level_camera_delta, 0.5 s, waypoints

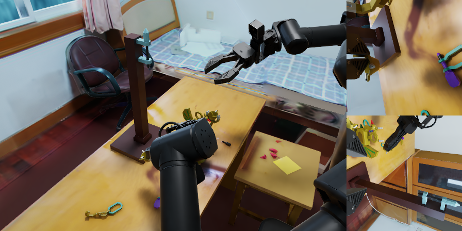R 139 449 822, -84 37 -39, -48 -19 86, 58. L -71 604 593, -47 65 60, -80 -2 -60, 7. Camera 760, 0 61 79, 100 0 0

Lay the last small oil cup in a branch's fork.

R500500500 L566427517501482502493
